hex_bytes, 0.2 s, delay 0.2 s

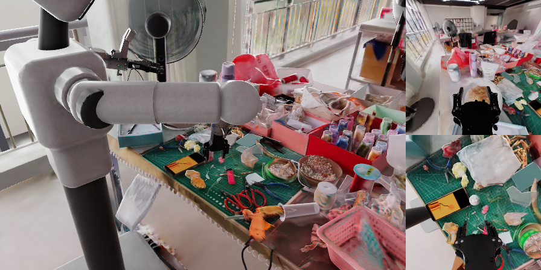R 42 650 933, -7 97 25, 97 1 23, 52. L -197 449 1326, 90 26 35, 36 2 -93, 70. Camera 713, 0 51 86, 100 0 0

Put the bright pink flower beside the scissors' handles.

83A86282780580D80B3D1800800800800800800000
